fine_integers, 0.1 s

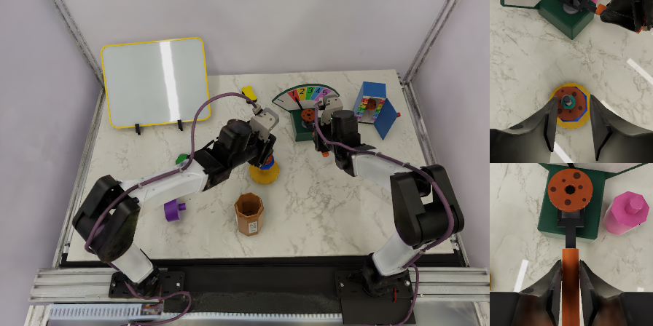R 425 -190 91, 81 22 -54, 26 -97 -1, 18. L 342 -22 166, 65 -60 -46, -68 -73 0, 34. Camera -165 11 963, 50 3 -87, 0 -100 -3
42540,-18972,9092,-26276,-3375,-14259,1797,34240,-2228,16575,22342,-8777,13649,3444

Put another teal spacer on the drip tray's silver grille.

42539,-18971,9091,-26254,-3402,-14284,32,34757,-1828,15972,22424,-8837,13621,3516
